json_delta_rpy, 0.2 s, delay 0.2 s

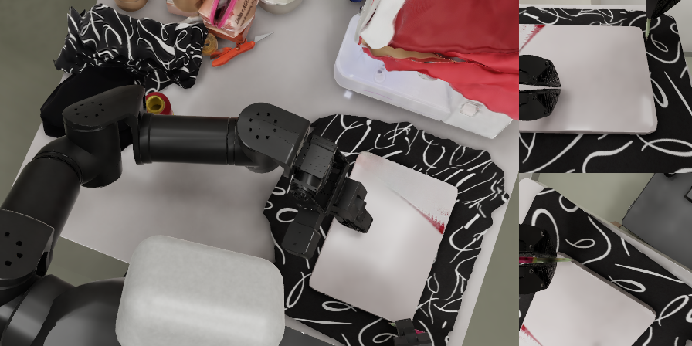R 206 -301 61, 31 9 -95, 75 59 30, 5. L 339 -159 36, -8 -49 -87, -7 87 -48, 0. Camera 138 -53 1303, 16 8 -98, 46 -89 0

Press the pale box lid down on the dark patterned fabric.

{"right": {"position": {"x": 18.5, "y": 13.9, "z": 3.8}, "rotation": {"roll": 10.1, "pitch": 9.1, "yaw": -0.7}, "grip": 0.00}, "left": {"position": {"x": -0.7, "y": 40.4, "z": 17.5}, "rotation": {"roll": -0.3, "pitch": 0.3, "yaw": -0.3}, "grip": 0.72}}
